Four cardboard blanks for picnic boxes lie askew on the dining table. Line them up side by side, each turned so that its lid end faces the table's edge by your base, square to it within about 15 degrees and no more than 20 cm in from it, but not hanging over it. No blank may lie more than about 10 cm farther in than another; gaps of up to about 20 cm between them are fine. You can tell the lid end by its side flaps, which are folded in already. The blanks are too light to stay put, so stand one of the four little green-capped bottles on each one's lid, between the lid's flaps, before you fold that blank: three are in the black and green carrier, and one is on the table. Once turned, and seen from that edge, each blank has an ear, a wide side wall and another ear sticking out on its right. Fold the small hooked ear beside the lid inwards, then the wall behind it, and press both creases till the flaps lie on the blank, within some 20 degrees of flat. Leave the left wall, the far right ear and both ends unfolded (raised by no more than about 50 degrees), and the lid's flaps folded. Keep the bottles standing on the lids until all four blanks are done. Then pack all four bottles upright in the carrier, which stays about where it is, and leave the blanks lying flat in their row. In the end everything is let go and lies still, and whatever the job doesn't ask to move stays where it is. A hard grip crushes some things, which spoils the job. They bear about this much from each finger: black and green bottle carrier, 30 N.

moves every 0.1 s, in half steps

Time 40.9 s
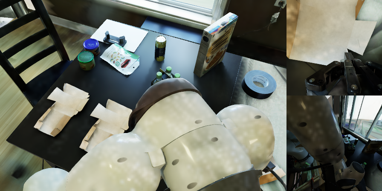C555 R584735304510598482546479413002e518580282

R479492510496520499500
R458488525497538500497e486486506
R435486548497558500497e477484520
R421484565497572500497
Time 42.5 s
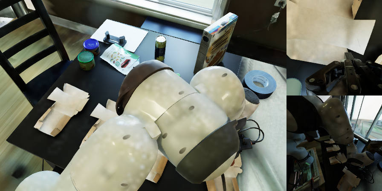C555 R564732348478597496404478482002e514584297

R534508534499588501497e499522527
R534506526500578500497
R524506518500552500497
R516504516500530497497
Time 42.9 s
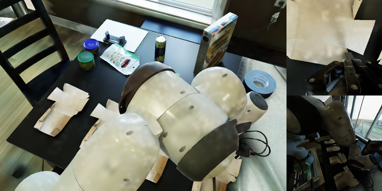C555 R568733351477597503404476517002e514586298

R510506510500516497497
R507506510500508497497
R506506508500506497497
R507506507
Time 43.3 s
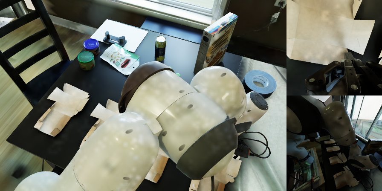C555 R568733352477597504405477521002e514586299

R507504507
R506504506
R506502503
hold
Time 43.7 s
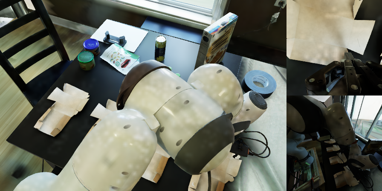C555 R569733353478597504405478522002e513587301

hold
hold
hold
hold
hold
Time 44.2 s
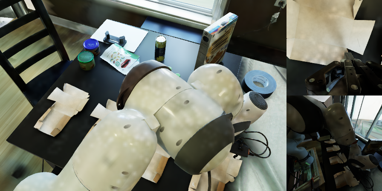C555 R569733352478598504405478523002e513587301

R497500500503498500531
R497500500503498500531
R497500500501498501528
R496498499501498501518
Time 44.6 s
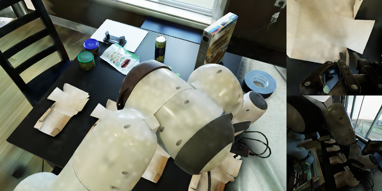C555 R569733353478598504405478522029e513587301

R496500499501498501508
R496500499
R503474497
R507448496
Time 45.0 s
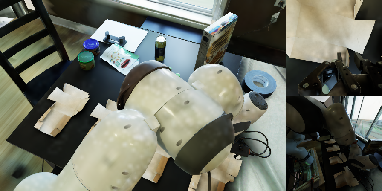C555 R569733353478598504405478521033e513587301

R511400494
R513356493
R506318492
R499298487
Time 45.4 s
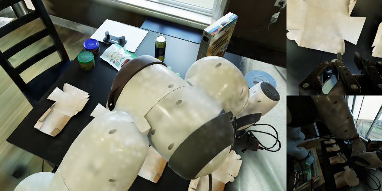C555 R573717354478597507405477521033e509579297

R494298486494500500508
R492310486493498499508
R510356507493480490508
R532400530493462482500
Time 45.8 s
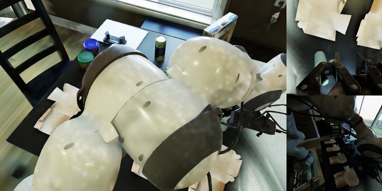C555 R575690356481598508403479515043e502569291

R564460567494428472500
R585504596496400465500
R589536601493388467500
R592556598493388470500e549592575
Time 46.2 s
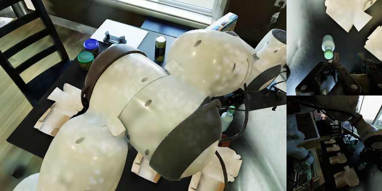C555 R583687368493600503405495468044e503573295

R571550565494414480500e538574558
R551534534494438486500
R537514511493464490500
R528498500494480492500
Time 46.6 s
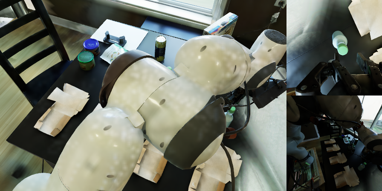C555 R588694374497600502419499441044e507580300

R523490500494490492500
R518490499496494493500
R516492496494496494500
R514494497494498494500
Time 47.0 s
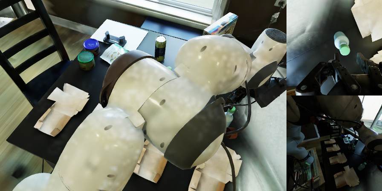C555 R589693375498600502421500438044e507580300

R511496497494498494500
R507498499
hold
hold
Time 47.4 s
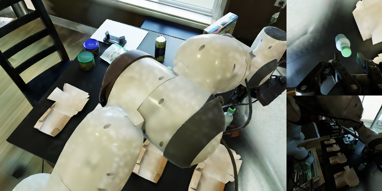C555 R591692374500600500422501437044e507580301

hold
hold
hold
hold
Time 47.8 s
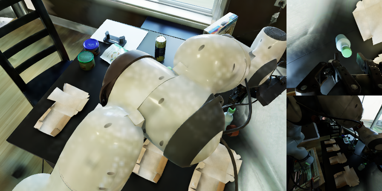C555 R591693374501600500422501437044e507581301

hold
hold
hold
R499528501
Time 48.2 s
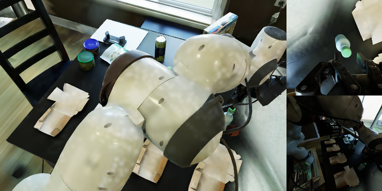C555 R591692374500600500422500438044e507581301

R500556506501500499500
R500572506
R504578507
R504560507
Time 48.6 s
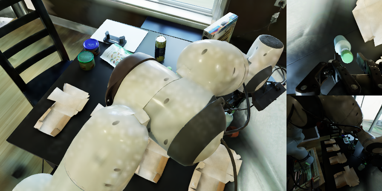C555 R590702374499600499422499438044e509584303

R507540507504500496500
R507518507504500496500
R508504509504500496500
R507496507504500496460
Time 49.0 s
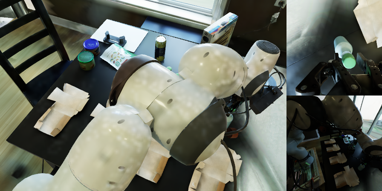C555 R590705374499600499422499438042e510586304

R506496506504500496460
R503498503503500497460
R499498501501500499470
R499480501501500499474
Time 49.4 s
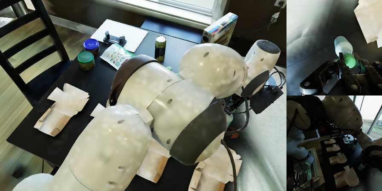C555 R590705374499600499421499438026e510586304

R499460501501500499474
R490438501501500499474
R480418500
R432410500501496499490
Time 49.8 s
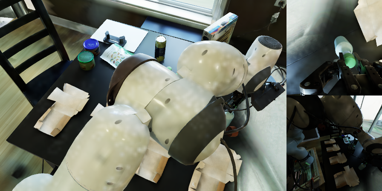C555 R590702375500600499421499438026e509585304

R385410498501494499490
R337422495500490500490
R305434491500488500490
R296440485501488499490
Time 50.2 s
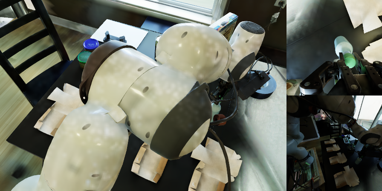C555 R574692378499600498424498435026e501575301

R299444480503488497490
R305448477504488496490
R311454474507486496490
R313466477507486496490
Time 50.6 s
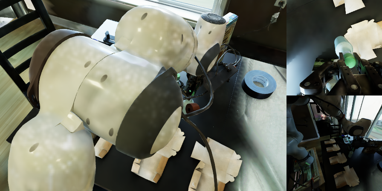C555 R543686380498600497429496430026e486563295

R313478477506486494490
R315488478506488494490
R318492481506488494490
R319492483507488496490
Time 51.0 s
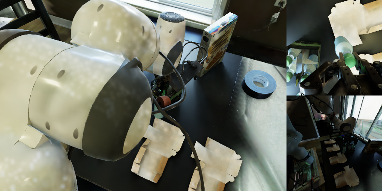C555 R514686381498600497434496425026e476557290

R323490484507486496490
R326490484508488494490
R327490486508488494490
R329490487507488496490
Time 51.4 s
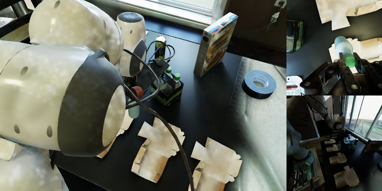C555 R487687381499600497439496420026e468554287

R330492488507488496490
R332492490508488497490
R333494491508488497490
R335494493508488497490
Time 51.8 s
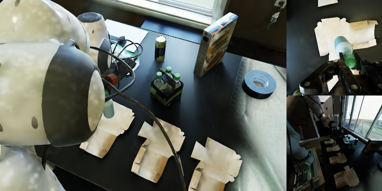C555 R459687382499600497445497416026e461554286

R336494494507488499490
R342498497507488499490
R346502501507488499490
R351512507507490499490e462510521
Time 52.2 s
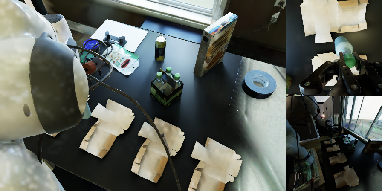C555 R437687380500600497450498413026e457554287

R354520512506490500490e462516535
R353526517506490500490
R350528519506488500490
R360528521504488501490
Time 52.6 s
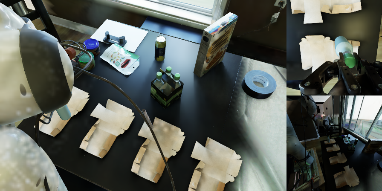C555 R411690380501600498456499410026e450556293

R370526522504490501490
R411520521503492503490
R445512518503494503490
R476504516
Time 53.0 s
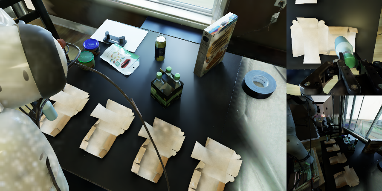C555 R397693381501600498459499409026e447560299

R493498513
R499494507
R499494504
R500494503
